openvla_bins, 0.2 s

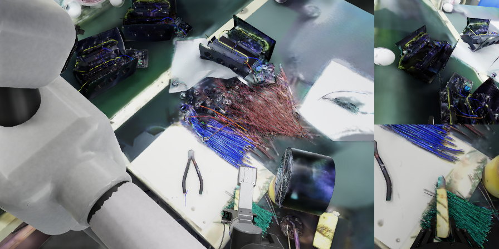R 140 241 932, 8 1 100, 98 16 -8, 23. L -368 -321 1135, 72 5 70, 53 61 -59, 30. Camera 973, 0 -49 -87

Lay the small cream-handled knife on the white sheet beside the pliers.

109 107 145 125 120 113 0 128 128 128 128 128 128 108
